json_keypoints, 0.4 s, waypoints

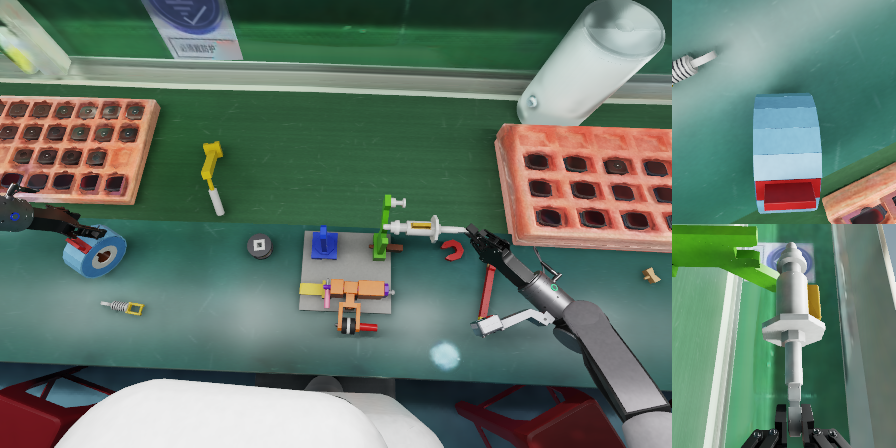R 371 -292 172, 71 70 0, 0 -1 100, 10. L 365 502 140, 23 -11 -97, 49 87 2, 66. Camera 142 -32 841, 33 1 -94, 4 -100 0
{"right": {"points": [285.7, -376.3, 171.9, 371.0, -291.8, 157.4, 371.0, -292.0, 187.2]}, "left": {"points": [337.0, 515.5, 255.4, 386.0, 539.1, 140.2, 343.9, 464.4, 138.9]}}

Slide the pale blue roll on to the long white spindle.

{"right": {"points": [285.6, -376.3, 171.9, 370.9, -291.8, 162.3, 370.9, -291.9, 182.3]}, "left": {"points": [322.8, 525.4, 220.8, 371.1, 548.4, 105.1, 329.5, 473.2, 104.7]}}
